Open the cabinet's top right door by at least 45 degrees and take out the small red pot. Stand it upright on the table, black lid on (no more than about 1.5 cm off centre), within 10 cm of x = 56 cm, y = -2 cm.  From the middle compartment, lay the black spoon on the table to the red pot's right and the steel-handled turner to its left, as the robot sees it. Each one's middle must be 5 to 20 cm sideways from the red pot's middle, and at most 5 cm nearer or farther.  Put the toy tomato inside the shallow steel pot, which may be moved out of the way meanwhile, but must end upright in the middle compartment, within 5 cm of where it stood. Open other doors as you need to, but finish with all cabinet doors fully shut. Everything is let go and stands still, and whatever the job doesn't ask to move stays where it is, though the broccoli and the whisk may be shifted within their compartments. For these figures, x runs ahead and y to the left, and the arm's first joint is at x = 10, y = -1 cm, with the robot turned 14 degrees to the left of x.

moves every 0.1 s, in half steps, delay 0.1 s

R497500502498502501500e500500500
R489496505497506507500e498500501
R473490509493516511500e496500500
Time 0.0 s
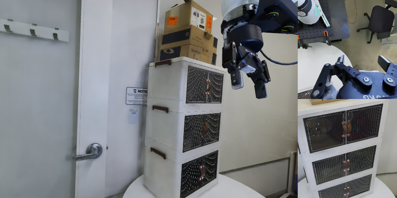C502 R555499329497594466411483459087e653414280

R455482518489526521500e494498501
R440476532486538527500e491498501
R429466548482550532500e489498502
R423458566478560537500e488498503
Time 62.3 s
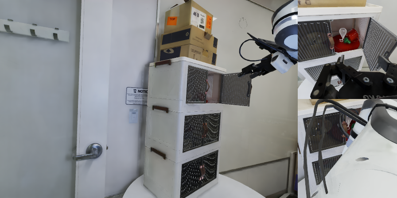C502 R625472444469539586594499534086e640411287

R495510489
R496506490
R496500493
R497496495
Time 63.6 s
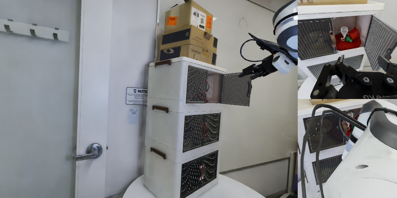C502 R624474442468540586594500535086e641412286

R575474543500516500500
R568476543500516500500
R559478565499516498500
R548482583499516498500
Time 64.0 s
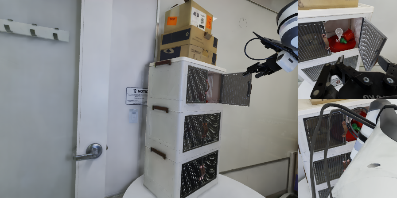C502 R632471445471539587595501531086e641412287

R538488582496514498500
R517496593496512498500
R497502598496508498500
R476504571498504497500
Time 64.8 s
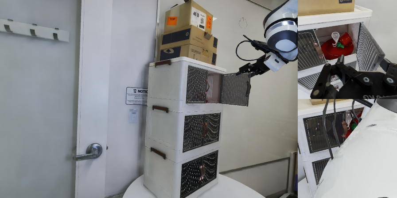C502 R629469458472540587596502529086e639411300

R440496485502490496500
R438496484503488498500
R435498481503486498500
R430500482505484497500
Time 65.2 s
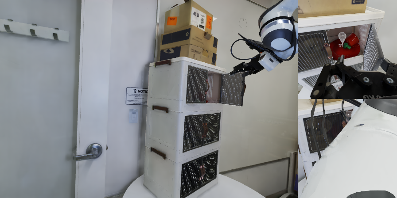C502 R620469456467540586594502535086e638411299

R428500486505482497500
R427500491506482499500
R425500497504482500500
R425500504504480500500
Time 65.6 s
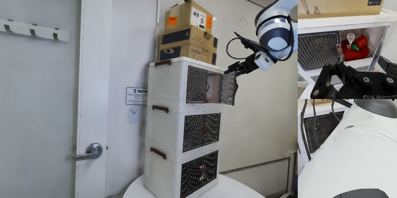C502 R610468455460538583590502543086e638411298

R423502512504480500500
R425504523505480497500
R425506534505480497500
R426506548505480497500
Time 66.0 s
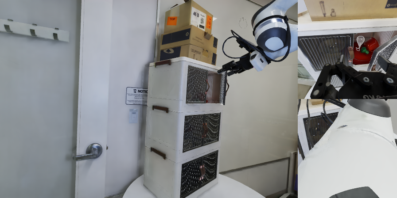C502 R599468454450536579585503553086e638411299

R428506558505480497500
R430506569505480497500
R432506577505480497500
R443506575502486496500
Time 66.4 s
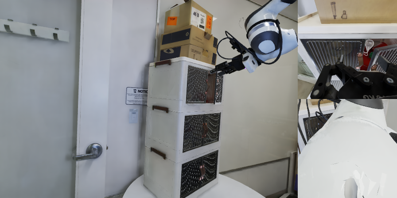C502 R589468458441534573578502562086e636411305

R452506571502492496500
R467504558
R477504542
R486502530
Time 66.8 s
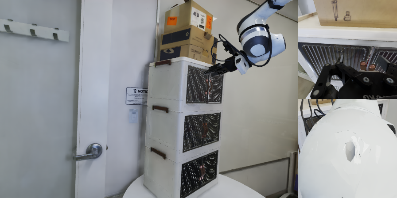C502 R583468465438534570575500566086e634412313

R491502524
R508500502
R520500487
R532498476
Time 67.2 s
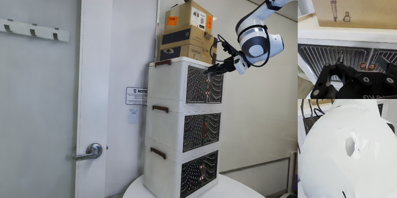C502 R583468466438534570575500566086e634412314

R531500474
R530498465
R526498463
R526500463
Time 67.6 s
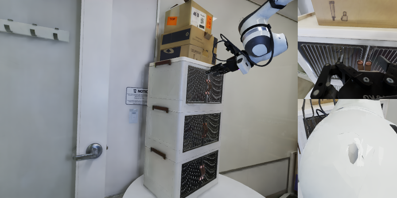C502 R586468464438534571575500566086e635412312

R525500464
R524500467
R522500470
R520502471
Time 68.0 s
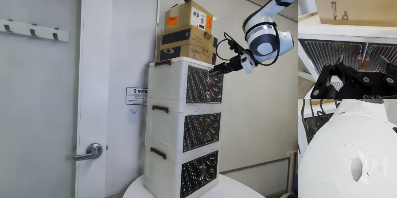C502 R589468461438534571575499566086e636411308

R520502471
R518502475
R514502480
R509500485
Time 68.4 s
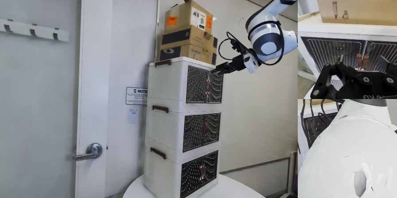C502 R590467459438534571575499566086e637411306

R509502488
R508502490
R508502490
R506500491
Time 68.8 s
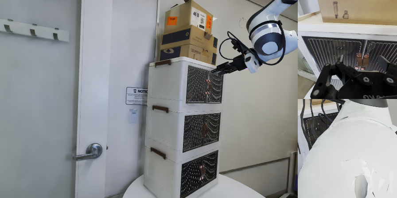C502 R591468458438534571575500566086e637411305

R505500492
R501498495
hold
hold
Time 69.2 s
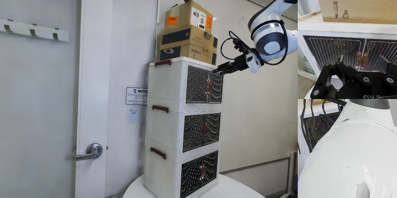C502 R592468457438534571575500566086e637411304

hold
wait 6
R476508522502494503500
R454514540503488505500
R443518556506486506500
